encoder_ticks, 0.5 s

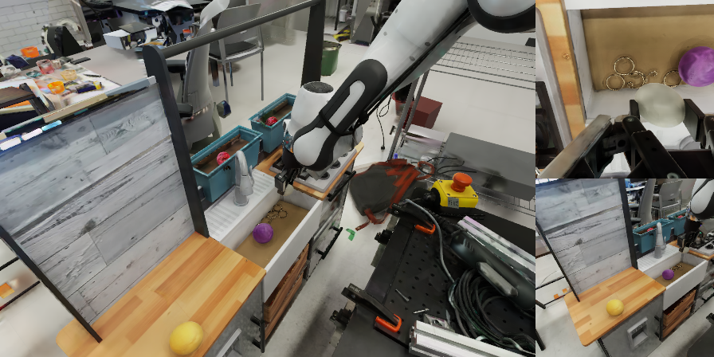R joints -17 56 7 -100 -6 166 -10, 669 -102 68, 19 3 -98, -4 100 3, 45. Camera 299 471 686, 46 -60 -65, -79 -61 0
1858,2683,2123,912,1975,3941,1938,45

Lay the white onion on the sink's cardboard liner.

1845,2797,2126,983,1967,3954,1906,6
